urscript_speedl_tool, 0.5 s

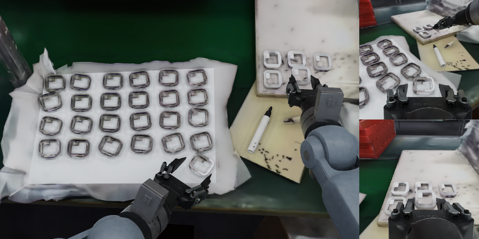R 290 934 567, 4 52 85, 100 0 -5, 43. L 36 924 336, 47 57 67, 82 0 -57, 64. Camera 989, 0 90 44, 100 0 0

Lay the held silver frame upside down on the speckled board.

speedl(in_tool([-0.020, 0.000, 0.012, 0.00, 0.00, 0.00]), a=5) # right
rq_move(177) # right
speedl(in_tool([-0.007, -0.001, 0.038, 0.00, 0.00, 0.00]), a=5) # left
rq_move(102) # left
